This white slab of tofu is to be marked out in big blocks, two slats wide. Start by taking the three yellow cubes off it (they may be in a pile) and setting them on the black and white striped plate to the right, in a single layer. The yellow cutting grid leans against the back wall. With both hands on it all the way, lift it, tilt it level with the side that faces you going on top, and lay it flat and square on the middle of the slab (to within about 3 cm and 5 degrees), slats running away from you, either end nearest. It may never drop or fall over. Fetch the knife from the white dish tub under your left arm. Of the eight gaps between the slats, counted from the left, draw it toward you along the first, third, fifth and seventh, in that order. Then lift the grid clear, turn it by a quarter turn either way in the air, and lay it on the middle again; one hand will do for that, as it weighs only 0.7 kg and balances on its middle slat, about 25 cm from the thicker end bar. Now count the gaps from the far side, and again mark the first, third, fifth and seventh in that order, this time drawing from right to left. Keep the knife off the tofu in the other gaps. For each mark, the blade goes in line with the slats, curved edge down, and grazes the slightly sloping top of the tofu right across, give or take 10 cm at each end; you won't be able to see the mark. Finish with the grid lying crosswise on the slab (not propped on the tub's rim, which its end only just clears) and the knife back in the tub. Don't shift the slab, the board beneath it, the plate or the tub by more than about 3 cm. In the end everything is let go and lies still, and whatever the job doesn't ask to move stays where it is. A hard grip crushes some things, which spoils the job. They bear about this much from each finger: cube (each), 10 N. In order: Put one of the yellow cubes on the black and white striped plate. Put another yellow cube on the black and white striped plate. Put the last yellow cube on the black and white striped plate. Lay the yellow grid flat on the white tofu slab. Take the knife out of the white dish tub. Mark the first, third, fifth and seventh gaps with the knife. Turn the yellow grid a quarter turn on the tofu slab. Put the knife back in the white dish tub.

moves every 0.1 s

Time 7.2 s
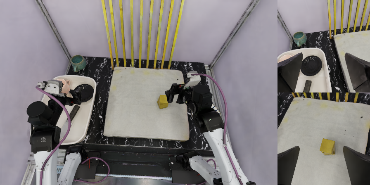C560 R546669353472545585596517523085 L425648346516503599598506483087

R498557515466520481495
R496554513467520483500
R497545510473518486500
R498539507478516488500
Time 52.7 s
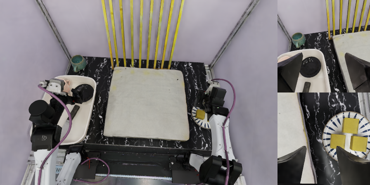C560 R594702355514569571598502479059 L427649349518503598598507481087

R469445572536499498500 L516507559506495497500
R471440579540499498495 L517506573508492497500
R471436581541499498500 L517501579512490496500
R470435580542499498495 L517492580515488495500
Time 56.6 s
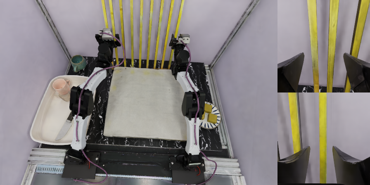C560 R562662454499458591600498501045 L457663451498476597600498502082

R499510524497501499500 L498505521
R500509520496501499500 L500503520
R501507512496501499500 L502503516
R502504507 L503503513
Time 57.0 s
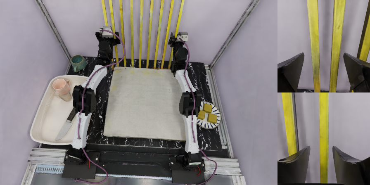C560 R561664459499459591600498501045 L456665457498477597600499502082

R502503503 L503502507
R502501502 L503499503
R502501501 L502496501
R502500501 L502494500
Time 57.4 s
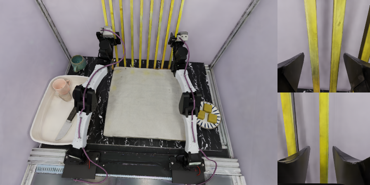C560 R561665460499461592600498501045 L456667459498478598600499502082

R502500501500500500460 L502494500
R502500501500500500460 L502494500
R502499500500500500469 L502495500
R499500500500499499486 L501496500
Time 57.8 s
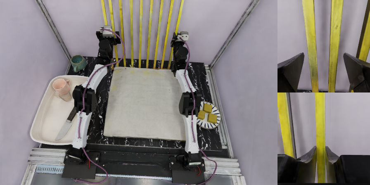C560 R562664460500461592600499500015 L456665459499477597600499501082

R499500500500499499486
R499500500500500499486
R499494494503499499490 L500501500500500501460
R499488489505499499490 L500501500500499501460
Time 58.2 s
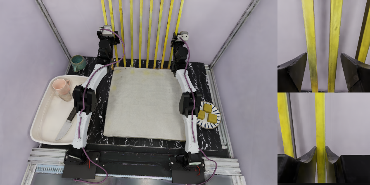C560 R562664460500460592600499500015 L456665459499477597600499500064

R499480483507499500490 L500495495502499501460
R499473478509500499490 L502489489504500501460
R499461477509500499490 L500481484507499501460
R498449477509499499490 L499474478508499500460
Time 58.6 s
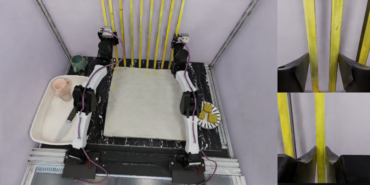C560 R562664457500458591600499500015 L456665458500475597600499499058

R498437477509499499490 L498462477508498500490
R498425476509499499490 L497451477508498500490
R500418475509500499490 L498439478508498500490
R500409473511500500490 L498426477508499500490
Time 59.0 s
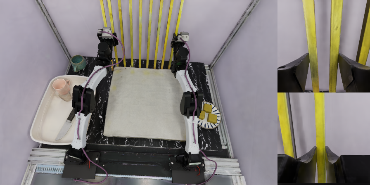C560 R561663458499462593600499501015 L455665456499476597600499501058

R501407471513500500490 L499416475510499500490
R502405469516500501490 L499407473512499501490
R502406468519500501490 L499405472514499501490
R502411468519500501490 L499408472515499501490
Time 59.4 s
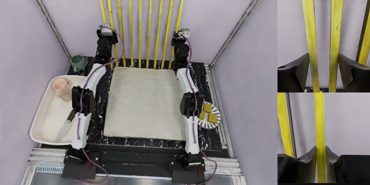C560 R561660458499466594600499501015 L455661456499481598600499501058

R502415469519500500490 L499413472516499500490
R502417469519501500490 L499417473517499500490
R502417469519501500490 L499417473518499500490
R502417469519501500490 L499417473519499500490
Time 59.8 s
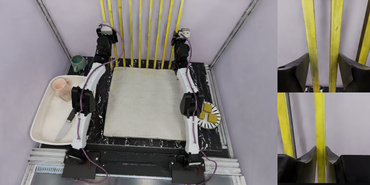C560 R561660458499465594600499501015 L455660456499482598600500501058

R502418470519501500490 L499417473519499500490
R502422471518500500490 L499419473519499500490
R501429473517500501490 L498424474518499501490
R501443478515500501490 L498435477515499501490
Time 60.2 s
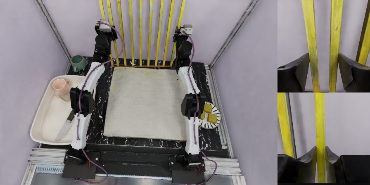C560 R562649454499460592600497500015 L456652453500477597600498500058

R500463485511499502490 L498452484512498502490
R499487494506499502490 L497476492507498502490
R498511504 L498502502
R497528512495499500490 L497521508495499500490
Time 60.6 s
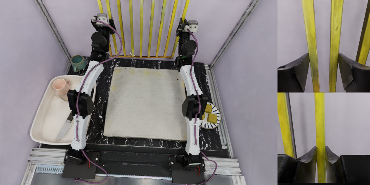C560 R562630447500444583600498499015 L456632447500460592600499499058

R497533515492499500490 L496528511493499500490
R497533515492499500490 L496528511492499500490
R497533515492499500490 L498528511493499500490
R497532514492499500490 L500527510493499500490
R497530513493499500490 L500525509493499500490
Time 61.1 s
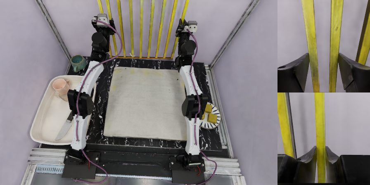C560 R562633448500447585600499500015 L456635448500463593600499500058

R498524511494499499490 L500520508495500499490
R498514507497500499490 L500513506
R499504502 L501505503
R500496498 L502498500
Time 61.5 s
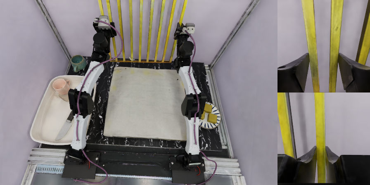C560 R562641452499452588600500501015 L456641450499469595600500501058

R500491496 L501492498503500499490
R500490496 L500490497503500499490
R500490496 L499490497503500499490
R500490496 L499490497503500499490
R502491486498501499490 L501491488499500499490
R503493476493501499490 L503492479494501499490
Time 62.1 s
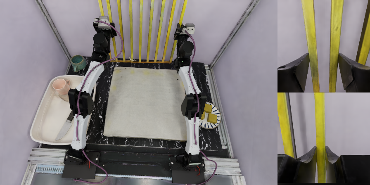C560 R562641452499452588600499500015 L456642450500469595600500501058

R505494463487501499490 L504493466487501499490
R506485452484500499490 L504481452485500499490
R506479445483500500490 L504475443483500499490
R507485445482500501490 L505480440481500500490
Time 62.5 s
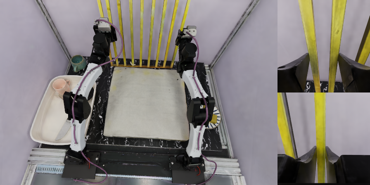C560 R563644441500467594600497499016 L457646443500484599600499500058

R508501448479500502490 L506493443479501500490
R507520454476500502490 L506511447476501500490
R506537458473501502490 L506528451473501500490
R506547460471501502490 L506538453472501500490
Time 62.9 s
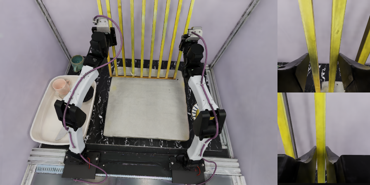C560 R565643424501486599600497499016 L459645427501504600600500499058

R507551460471501502490 L506542453472501500490
R507549458473501502490 L506540451474501500490
R508547458474502502490 L507538452475501500490
R508547458474502502490 L507538452475501500490
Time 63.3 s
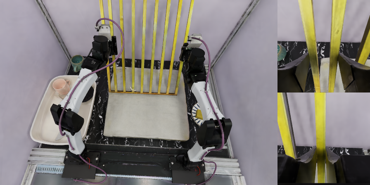C560 R566654413501508600600498499016 L460656416502527596600500498058

R509556460472502502490 L508546454474501500490
R509562461472502502490 L508552456473501500490
R510568461470502502490 L509558456472501500490
R510573460469503502490 L510564456471501500490
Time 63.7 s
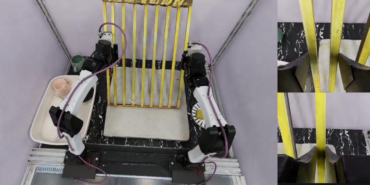C560 R567666404502527596600498498016 L461667407502546589600501497058

R510576460468502502490 L510566457471501500490
R510575459469502502490 L509566457471501500490
R510572459470503501490 L510563459473501499490
R512569459472503501490 L511562462474502499490
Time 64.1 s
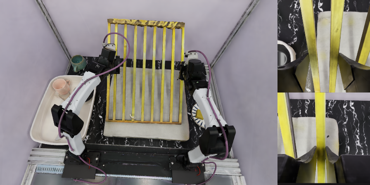C560 R568683395501549587600499499015 L462683398501565576600502497058

R514569461473504500490 L513563466476502498490
R515570461473504500490 L515566468476502498490
R514571462473504500490 L516567470476502498490
R513571463474504500490 L515566470477502498490
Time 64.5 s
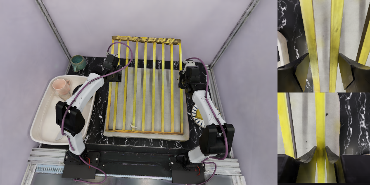C560 R570701386503567575600499498015 L464702390502580560600501495058

R511566468476503500490 L511559473479501499490
R508562472478503501490 L508553473481500500490
R507550477482503501490 L506540478485500500490
R506540479485503501490 L505530480488499500490
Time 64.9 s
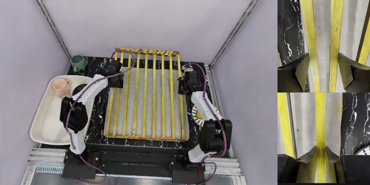C560 R571714381503576565600499497015 L465715386503588548600500494058

R505528483488503501490 L505520483491499500490
R505522485489503501490 L504513486493499500490
R505521486490503501490 L504511487493499500490
R505521486490503501490 L504511487493499500490
R505520486490503501490 L504511487493499500490
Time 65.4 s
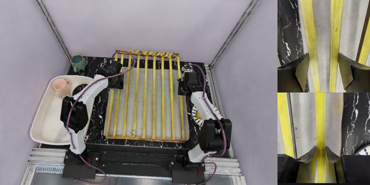C560 R571715380503577564600499497015 L465717385503589546600500494058

R505520486490503501490 L504511487494499500490
R504519486491502501490 L503509487494499500490
R503515488492502500490 L503506489495500500490
R502510491495502500490 L502503493
